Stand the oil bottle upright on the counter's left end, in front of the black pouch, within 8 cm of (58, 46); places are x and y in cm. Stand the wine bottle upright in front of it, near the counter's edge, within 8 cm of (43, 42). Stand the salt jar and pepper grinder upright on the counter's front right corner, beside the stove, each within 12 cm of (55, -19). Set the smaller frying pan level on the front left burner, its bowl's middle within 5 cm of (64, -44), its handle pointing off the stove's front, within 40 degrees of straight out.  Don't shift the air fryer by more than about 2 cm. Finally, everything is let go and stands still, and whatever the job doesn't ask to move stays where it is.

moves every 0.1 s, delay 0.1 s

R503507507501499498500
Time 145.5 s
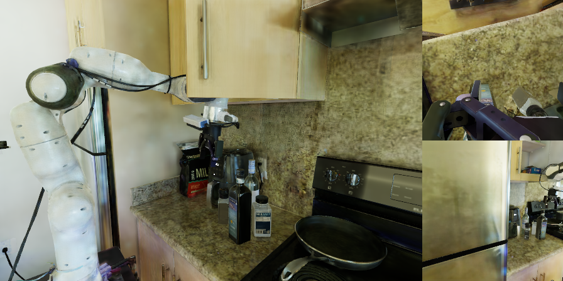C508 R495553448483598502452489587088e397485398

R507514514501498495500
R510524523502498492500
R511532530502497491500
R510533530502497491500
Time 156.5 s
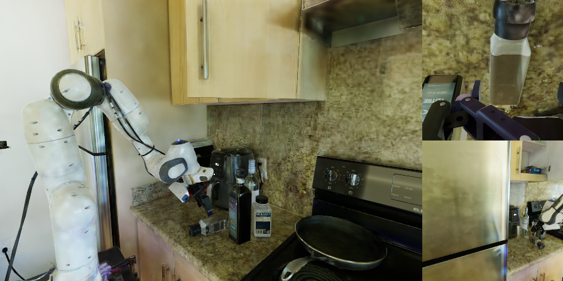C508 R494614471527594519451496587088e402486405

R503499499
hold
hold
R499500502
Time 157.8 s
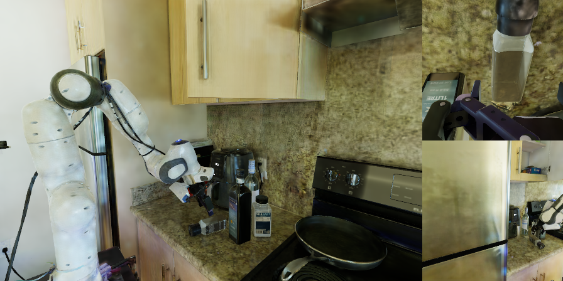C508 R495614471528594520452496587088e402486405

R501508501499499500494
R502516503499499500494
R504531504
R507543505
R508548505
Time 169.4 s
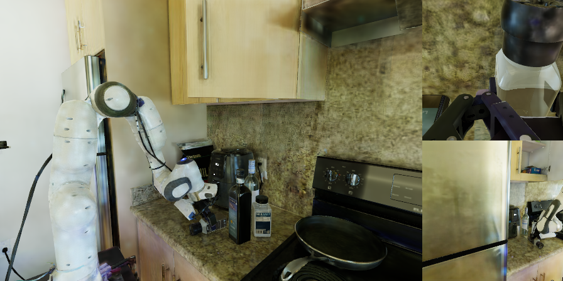C508 R499633475529594520449498586055e420492420

R498486498
R498486498
R499486498
R499486498
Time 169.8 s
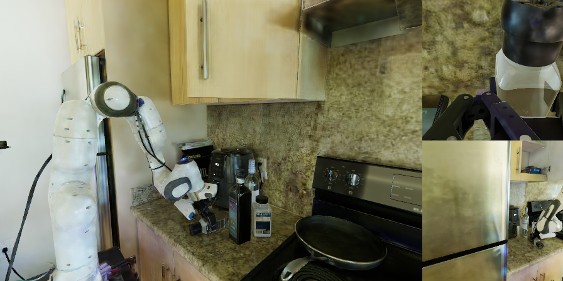C508 R499633475528594520448498586055e419492420

R499486498
R501488499
R500491499
R499496498
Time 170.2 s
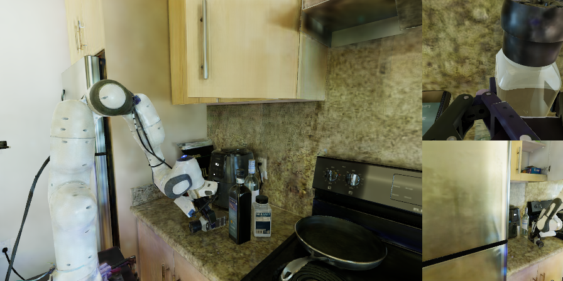C508 R499630475528594519449497586055e417491418

R499501498
R499503499
R500503500
R501502500
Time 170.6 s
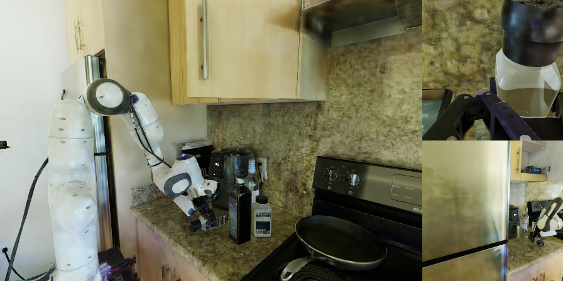C508 R498629475528594519449497586055e416490417

R502501501
R502501501
R502501501
R502501501
R502501501
R502501501
R502492501
R502483500499499500490
R503479496496496500490
R502476493493493501490
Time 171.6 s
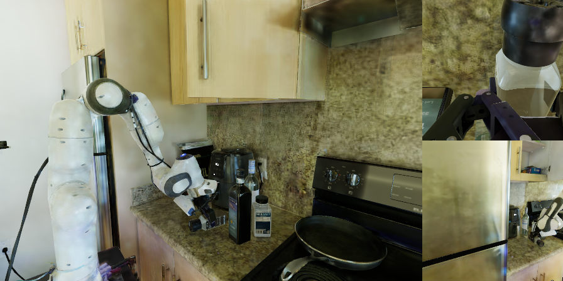C508 R499629475528594519448498586055e416490417

R501478488488489502490
R501481484485486502490
R501483482483484502490
R501485480481482502490
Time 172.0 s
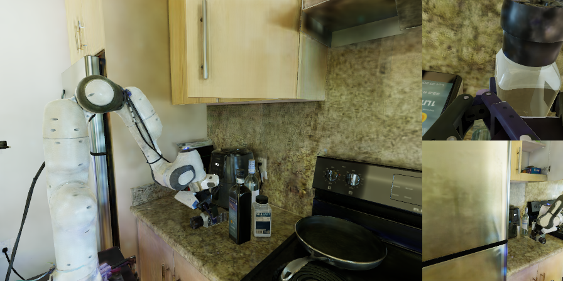C508 R499624471526596512439507579055e412488413

R501486479480481501490
R502486479479480501490
R501486479479480501490
R501485479479480501490
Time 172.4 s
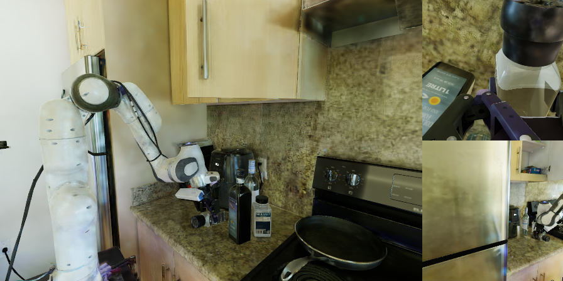C508 R500622466524597498426520564055e411488411

R500485480479480501490
R498485482479479501490
R497485483479479501490
R497485483479479501490
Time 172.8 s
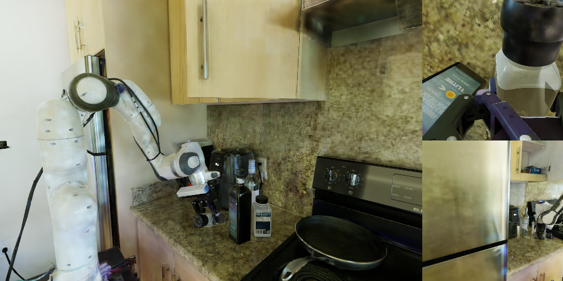C508 R500619459526595483416531544055e409487410

R497485483478480501490
R498484483478480501490
R498484483478480501490
R499484483478480500490
